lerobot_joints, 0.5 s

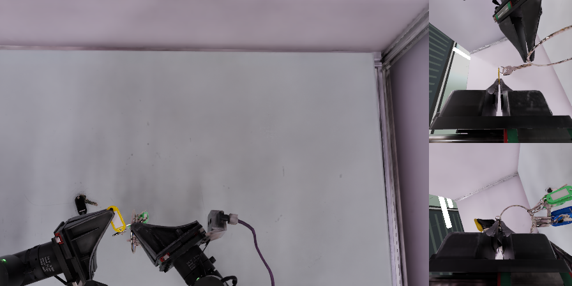R joints 38 83 35 41 -3 110, 323 -6 226, 76 64 -11, -30 20 -93, 7. L joints -26 81 41 43 45 110, 337 38 297, 33 -94 5, 37 8 -93, 2. Camera 322 -140 1016, 20 0 -98, 2 -100 0
{"right_j1.pos": 37.7, "right_j2.pos": 82.9, "right_j3.pos": 35.4, "right_j4.pos": 40.8, "right_j5.pos": -2.8, "right_j6.pos": 110.5, "right_grip.pos": 8, "left_j1.pos": -25.7, "left_j2.pos": 80.9, "left_j3.pos": 41.2, "left_j4.pos": 42.7, "left_j5.pos": 44.7, "left_j6.pos": 109.5, "left_grip.pos": 2}

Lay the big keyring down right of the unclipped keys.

{"right_j1.pos": 37.9, "right_j2.pos": 83.0, "right_j3.pos": 35.5, "right_j4.pos": 45.7, "right_j5.pos": -3.1, "right_j6.pos": 110.3, "right_grip.pos": 1, "left_j1.pos": -25.9, "left_j2.pos": 81.1, "left_j3.pos": 41.0, "left_j4.pos": 39.7, "left_j5.pos": 43.6, "left_j6.pos": 109.2, "left_grip.pos": 0}
